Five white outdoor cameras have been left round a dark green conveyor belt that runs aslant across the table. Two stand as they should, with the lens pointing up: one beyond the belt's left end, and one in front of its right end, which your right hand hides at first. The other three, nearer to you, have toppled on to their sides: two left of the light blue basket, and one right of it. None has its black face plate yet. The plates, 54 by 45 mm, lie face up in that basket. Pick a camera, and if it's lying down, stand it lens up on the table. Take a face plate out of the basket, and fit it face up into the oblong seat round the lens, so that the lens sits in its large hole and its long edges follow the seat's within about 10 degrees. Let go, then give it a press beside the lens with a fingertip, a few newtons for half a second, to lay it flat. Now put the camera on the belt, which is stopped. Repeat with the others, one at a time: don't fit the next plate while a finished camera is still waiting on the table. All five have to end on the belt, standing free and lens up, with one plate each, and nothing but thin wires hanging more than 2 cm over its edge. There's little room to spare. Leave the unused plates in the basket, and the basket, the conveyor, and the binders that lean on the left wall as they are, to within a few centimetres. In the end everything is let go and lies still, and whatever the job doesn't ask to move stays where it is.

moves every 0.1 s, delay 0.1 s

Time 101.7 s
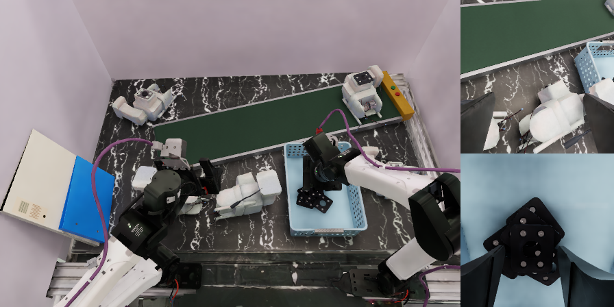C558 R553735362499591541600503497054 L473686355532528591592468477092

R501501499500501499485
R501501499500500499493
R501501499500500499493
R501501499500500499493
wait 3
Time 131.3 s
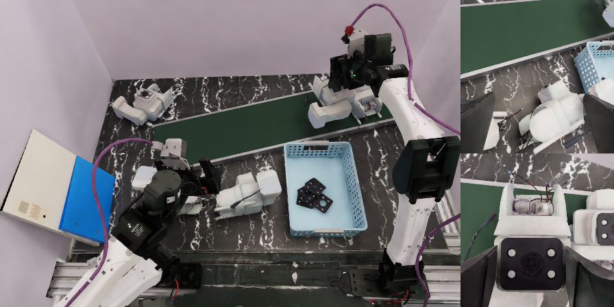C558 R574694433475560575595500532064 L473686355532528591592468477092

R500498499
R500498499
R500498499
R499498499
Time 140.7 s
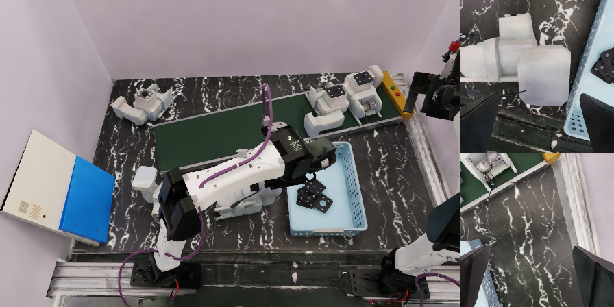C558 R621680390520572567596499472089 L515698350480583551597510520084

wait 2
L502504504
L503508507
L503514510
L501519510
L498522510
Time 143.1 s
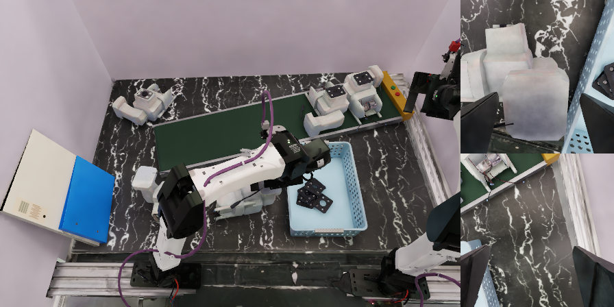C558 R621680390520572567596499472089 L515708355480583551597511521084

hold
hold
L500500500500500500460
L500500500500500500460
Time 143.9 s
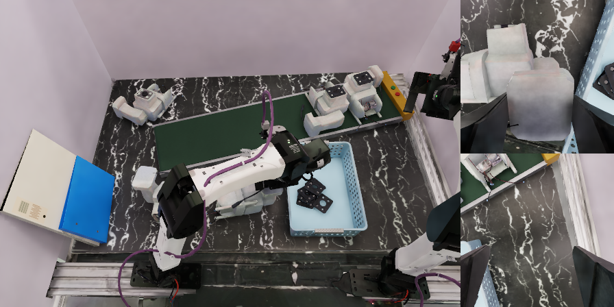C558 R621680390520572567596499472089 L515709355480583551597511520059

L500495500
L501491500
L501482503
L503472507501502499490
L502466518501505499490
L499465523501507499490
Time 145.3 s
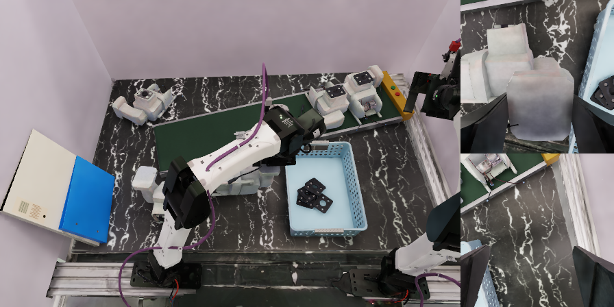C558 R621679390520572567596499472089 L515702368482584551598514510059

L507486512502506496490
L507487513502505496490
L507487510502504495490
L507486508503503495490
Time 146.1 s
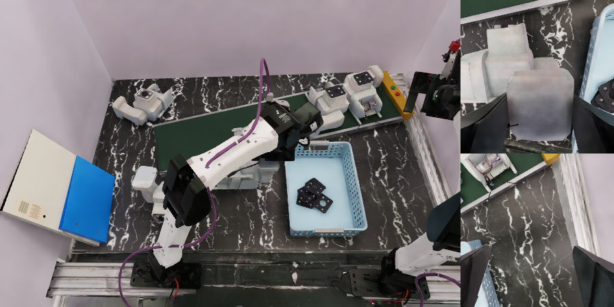C558 R621679390520572567596499472089 L515702372485584551599514506059

L505487501502501496490
L504489501502501497490
L502493500
L501495499
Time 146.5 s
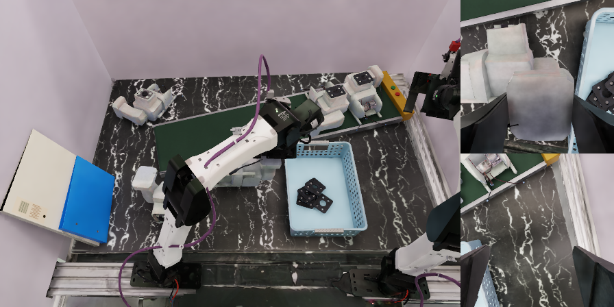C558 R621679390520572567596499472089 L516700372488584553599511505059

L500496499
L500497499
L499497499
L499497499
L499497500
L499497500
L499498500
L499498499
L499498499
L499498499
L499498500
L499498500
hold
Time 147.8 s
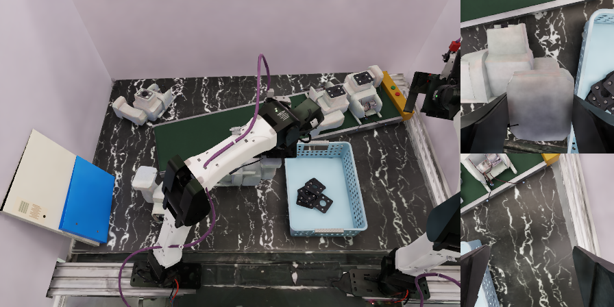C558 R621679390520572567596499472089 L516699372488584553599511505059

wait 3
L499504500
L499508500
L498517499
L498525499
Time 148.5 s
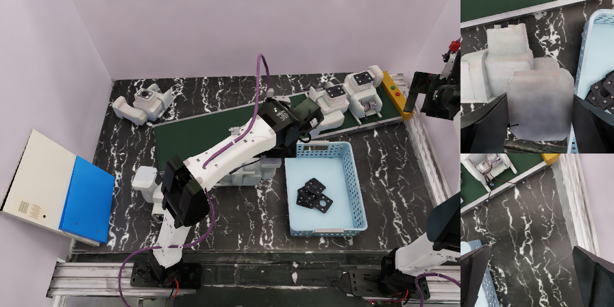C558 R621679390520572567596499472089 L516699372489584553599510505059

L500528500
L503526502
L505521504
L504518503
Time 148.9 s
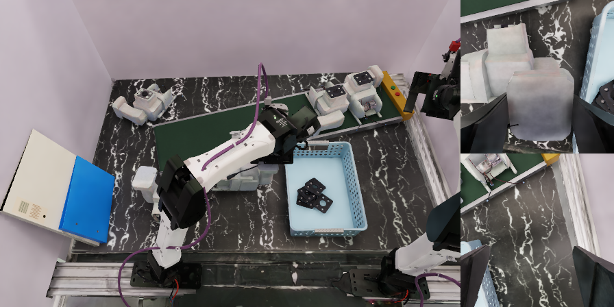C558 R621679390520572567596499472089 L515706371487584552599512505059

L503514503
L502511502
L502508502501500499514
L502507501
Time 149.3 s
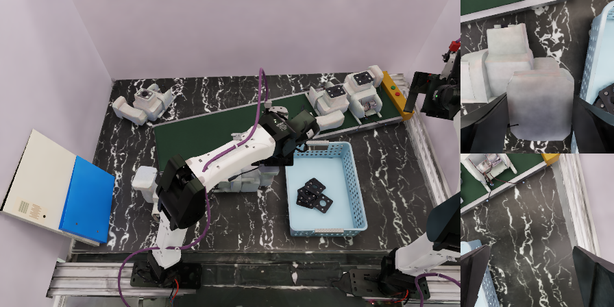C558 R621679390520572567596499472089 L515709372488584553599511505059

L501507501
L501509500499500501492
L500513500499500502490
L499514499498500502492
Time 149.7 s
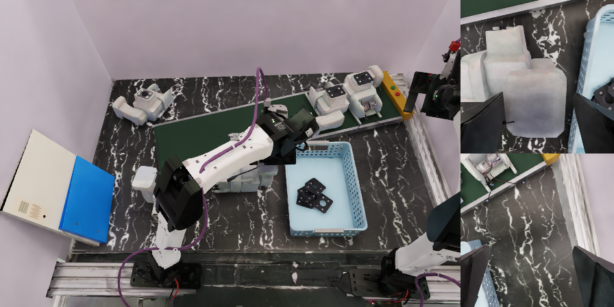C558 R621679390520572567596499472089 L516707372490583555600508505067

L499513500
L500508501
L502505501
L502505501499500501494
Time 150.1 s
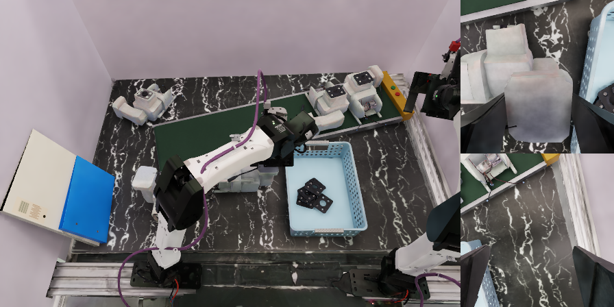C558 R621679390520572567596499472089 L515709372489584554599510505063

L502505500499500501494
L501505500499500501495
L501504500
L501504500
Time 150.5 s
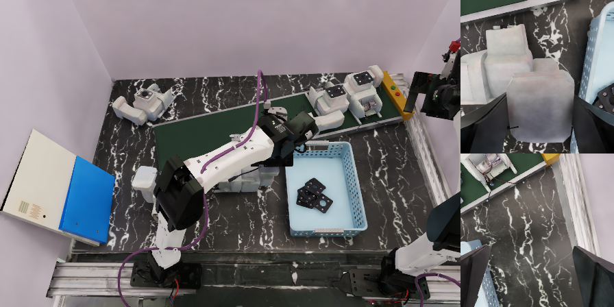C558 R621679390520572567596499472089 L515709372489584554599509505059

L501504500
L501504496
L501504491
L500505480
L499507471499499499500
L498509460
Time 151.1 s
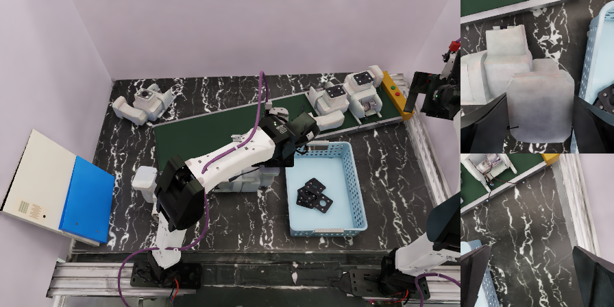C558 R621679390520572567596499472089 L516709371489582556599510504060

L495508452497497497500
L490508449495496498507
L488510449494496498500
L486513451495496498500
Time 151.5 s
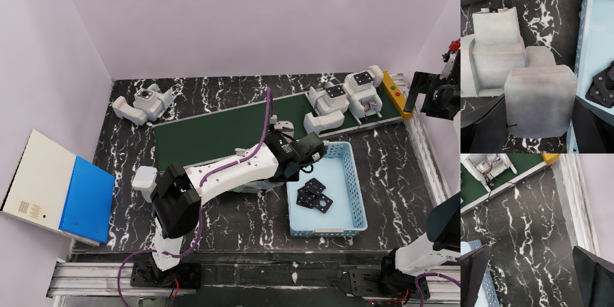C558 R621679390520572567596499472089 L519712361492581558600507503060

L484514452496496499500
L483516456500496499500
L482515460506496500500
L482512468514495499500
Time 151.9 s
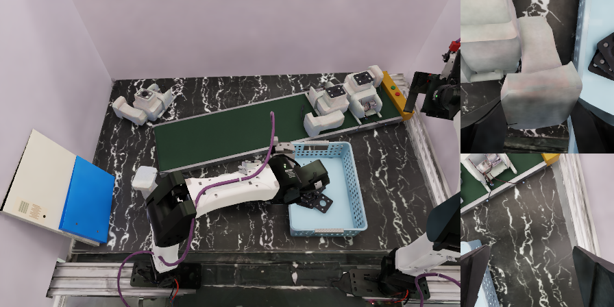C558 R621679390520572567596499472089 L520718347495582557600505501059

L483508476521495499500
L486504484527495497500
L488501489530495496500
L489501492528495495500
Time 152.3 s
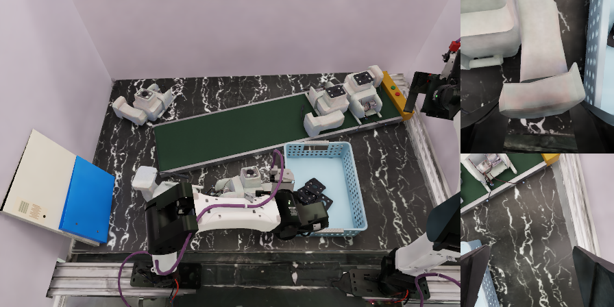C558 R621679390520572567596499472089 L517726336494573568600508501059

L491501495526496495500
L493498501521496495500
L493500503516496496500
L493500503511497496500
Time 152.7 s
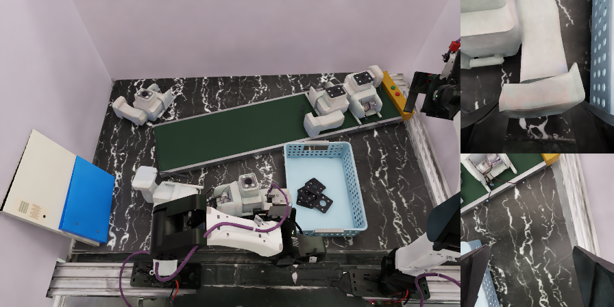C558 R621679390520572567596499472089 L516730332495560580600505503059

L493501501508498497500
L493502501507498498500
L493502500505499498500
L494500501505499498500
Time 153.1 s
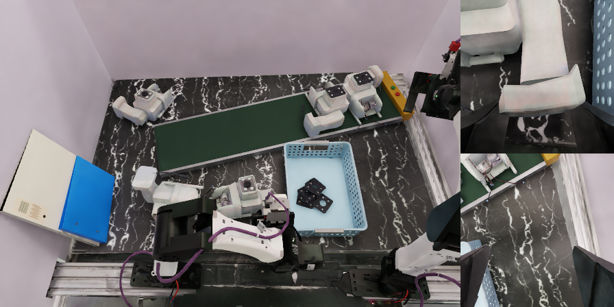C558 R621679390520572567596499472089 L516732331495556583600503504059

L494500501504499498500
L495499501504499499500
L495502500504499499500
L495500500504499499500
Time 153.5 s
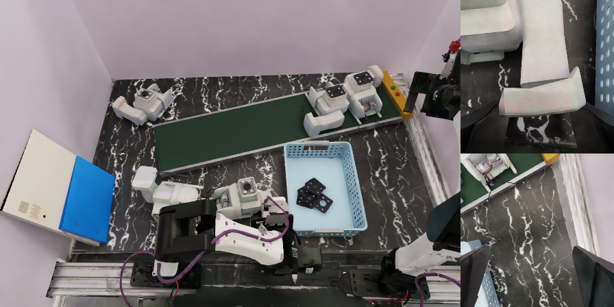C558 R621679390520572567596499472089 L516734331495555583600502504059

L495498501504499499500
L495495502503500499500
L495494502503500499500
L495494502503500499500
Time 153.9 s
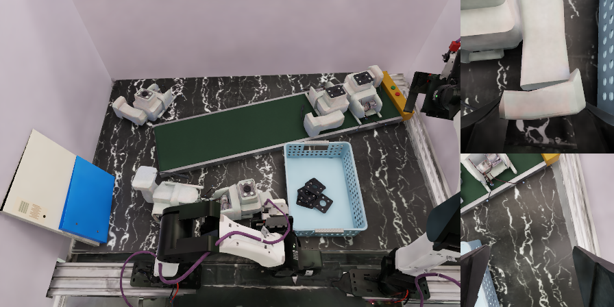C558 R621679390520572567596499472089 L516736330495555583600502505059

L495493502503500499500
L495492503
L495492503
L496492503
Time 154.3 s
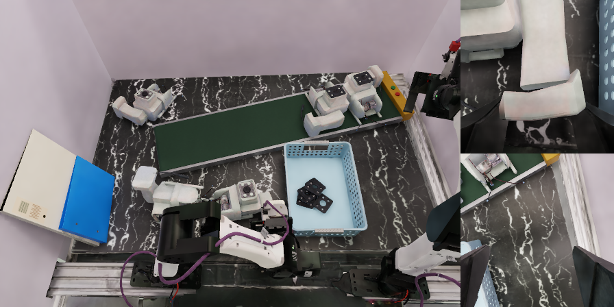C558 R621679390520572567596499472089 L515736330496554584600501504059

L497492502
L498492502
L498494502
L498496502
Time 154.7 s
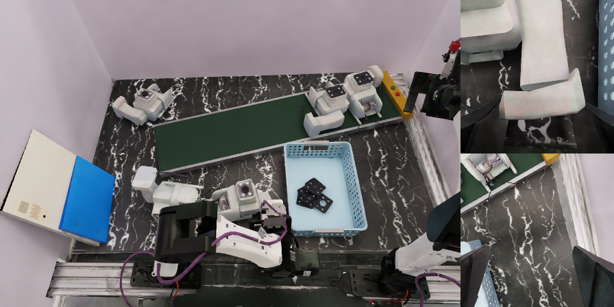C558 R621679390520572567596499472089 L515735330496554584600500505059

L498498502
L498498501
L498499501
hold
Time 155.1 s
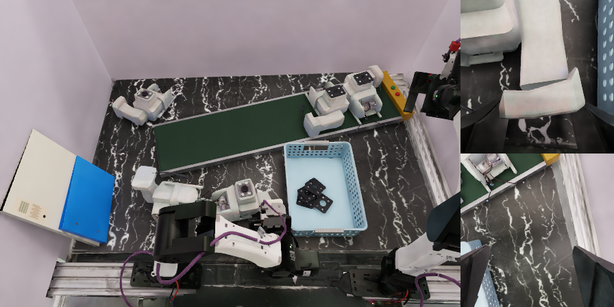C558 R621679390520572567596499472089 L515734330496553585600500505059

hold
hold
hold
hold
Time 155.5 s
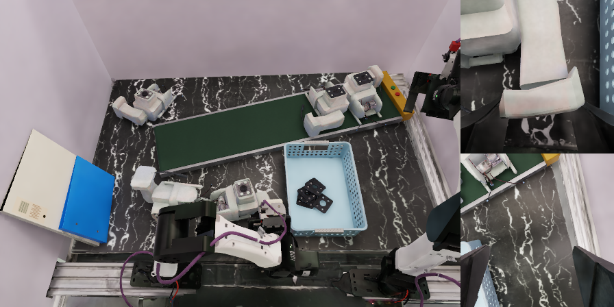C558 R621679390520572567596499472089 L514734331496552585600501505059

hold
L501501500500500500526
L501501500500500500526
L502501499499500500521
L504503497
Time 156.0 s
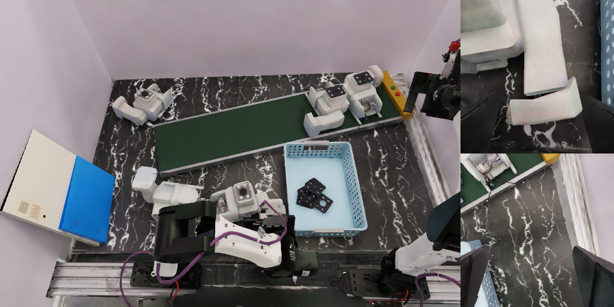C558 R621679390520572567596499472089 L513733331495551586600502505084

L504503497497500498500
L504503497497500498500
L504503497497500498500
L504503497497500498500
L504503497497500498500
L503503497
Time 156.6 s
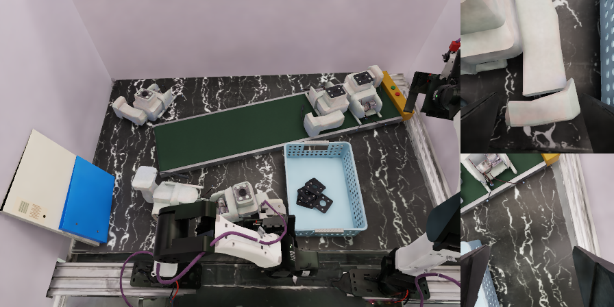C558 R621679390520572567596499472089 L514733331495551586600502504084

L502502497
L501501498
hold
hold
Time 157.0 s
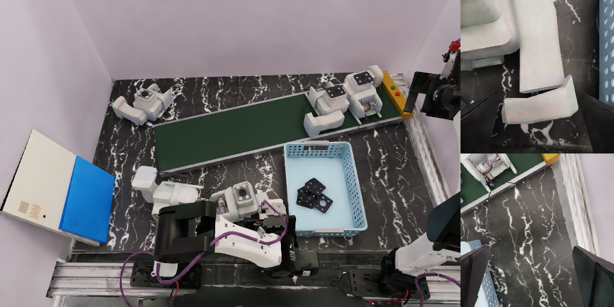C558 R621679390520572567596499472089 L514734331496553585600501504084

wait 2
L500496499
L500493498
L500486496
L500479494
L500467493498502501500
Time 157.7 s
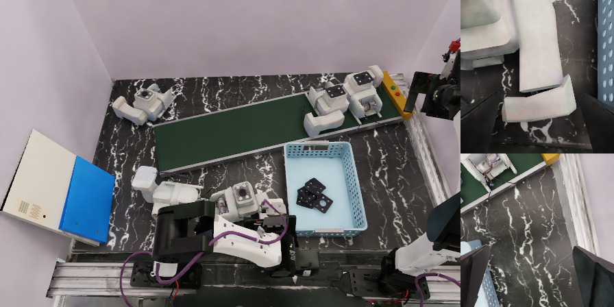C558 R621679390520572567596499472089 L515732330496553585600501504084

L498459494496504502500
L497452499493508503500
L496449503490512505500
L499452510487516507500
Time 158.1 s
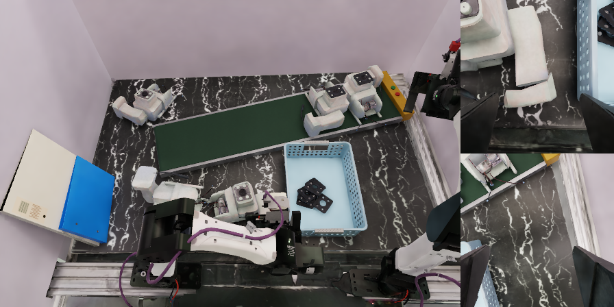C558 R621679390520572567596499472089 L517720328502557582600497499084

L502456516485518509500
L509467519483521510500
L516475518482524510500
L523487519481526510500
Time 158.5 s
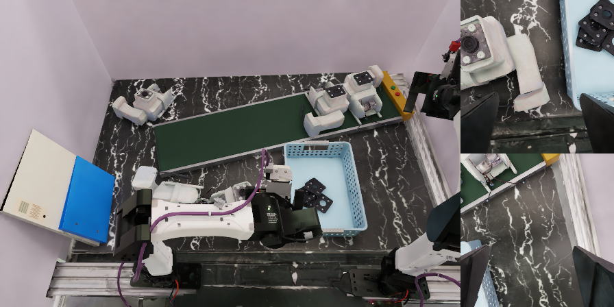C558 R621679390520572567596499472089 L518705334511567573599498487084

L531494520481526507500
L539506521482526506480
L544517522482525506480
L538520515485521505484
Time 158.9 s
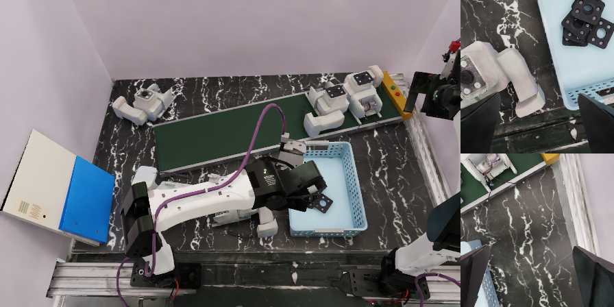C558 R621679390520572567596499472089 L523699341519578560596499471081

L538521515486519503500
L538522516487518501500
L538521518487516501500
L538527520488515501500
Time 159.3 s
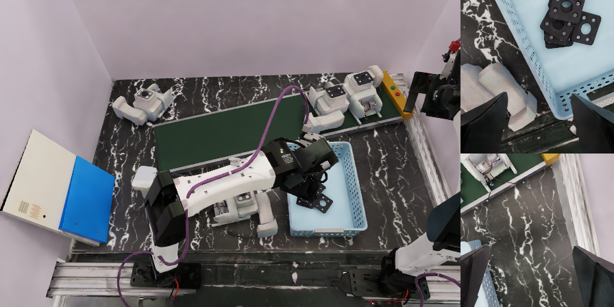C558 R621679390520572567596499472089 L534704348525587543589498454065

L537532519487514502500
L535532517488514502500
L532533516489512502500
L525532512490510502500
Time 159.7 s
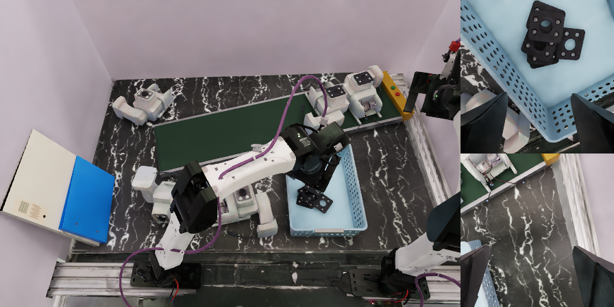C558 R621679390520572567596499472089 L545710355528591532583494445065

L519530508491508501500
L516525506493507501500
L513523506494505500500
L512521506495504500500
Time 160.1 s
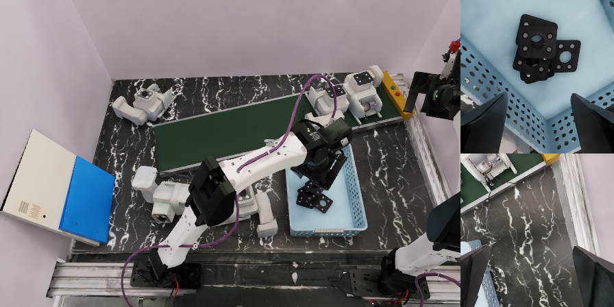C558 R621679390520572567596499472089 L550716358528593524579492439065

L510521505496503500500
L509520505496503500500
L509519505496502500500
L509516504497502500500
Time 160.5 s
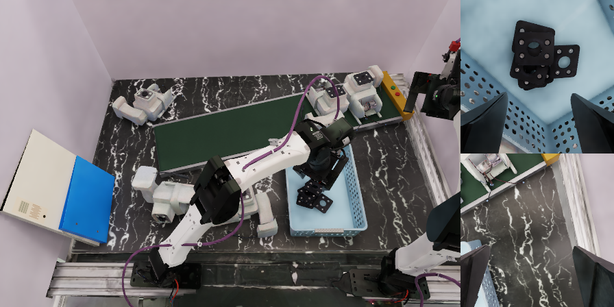C558 R621679390520572567596499472089 L552719359528593521577491437065

L507517504497501500500
L505519502497501500500
L504518502
L504517502
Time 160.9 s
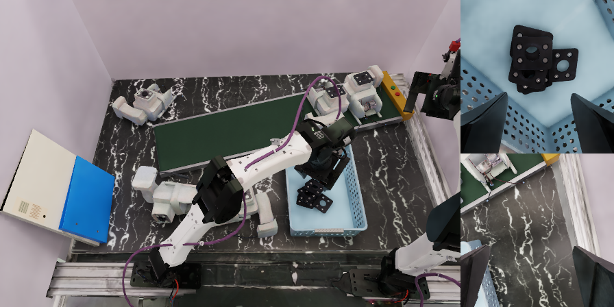C558 R621679390520572567596499472089 L553720359529593521577490436065

L504518502
L504518503
L504518503
L504517503
L503517502
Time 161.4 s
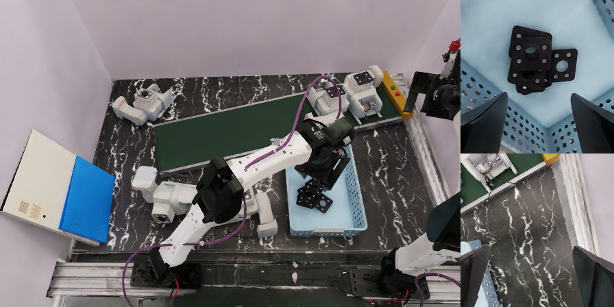C558 R621679390520572567596499472089 L553721359530593520576490436065

L501513501
L501507499
hold
L501498500
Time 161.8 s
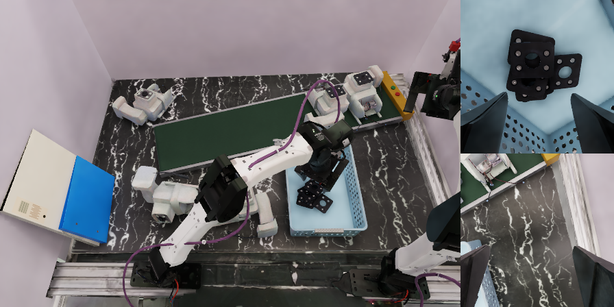C558 R621679390520572567596499472089 L553725360529594518576489437065

L500498500
L500498500
L499498499
L499498499
L499498500
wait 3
L502503503
L504507506
L506513509
L507518512500501501500
L509518513
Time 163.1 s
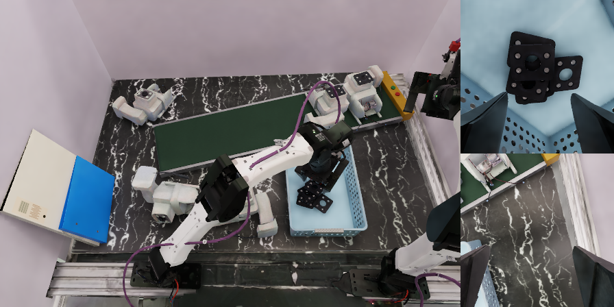C558 R621679390520572567596499472089 L554727360528594517576489436065

L509512512
L508508508
L508504506501500497500
L508505505501500497500
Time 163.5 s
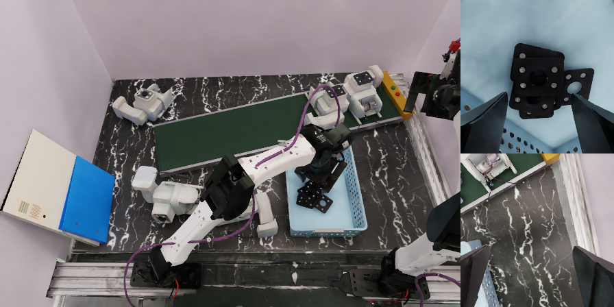C558 R621679390520572567596499472089 L554733362526595517576490436065

L506509504
L504510503
L502512502
L501513501
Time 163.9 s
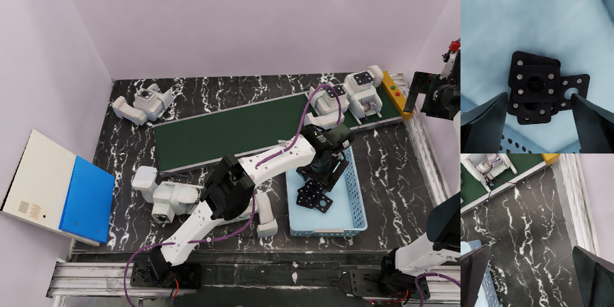C558 R621679390520572567596499472089 L556733363528594518576489436065

L501511501
L501510501
L501508501
L500508500
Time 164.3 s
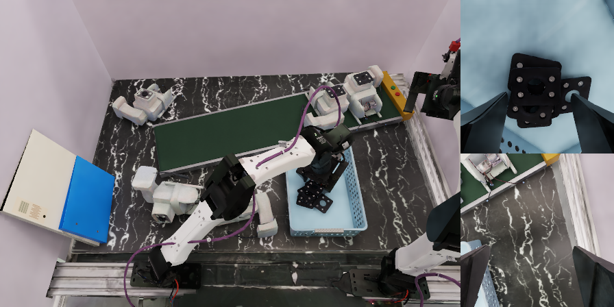C558 R621679390520572567596499472089 L556734363529594518576489436065

L500508500
L500508500
L500505501
L500504501
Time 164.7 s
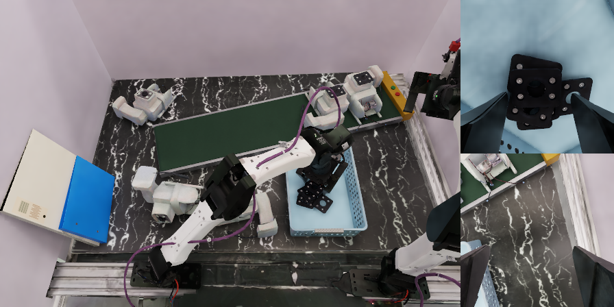C558 R621679390520572567596499472089 L556735363528594518576489436065

L500502501
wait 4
L500501499
hold
hold
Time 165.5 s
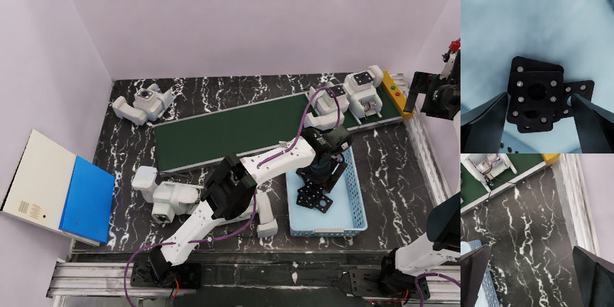C558 R621679390520572567596499472089 L556736363528594517576489436065

hold
hold
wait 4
L501499500500500499481
L500499500500500499481
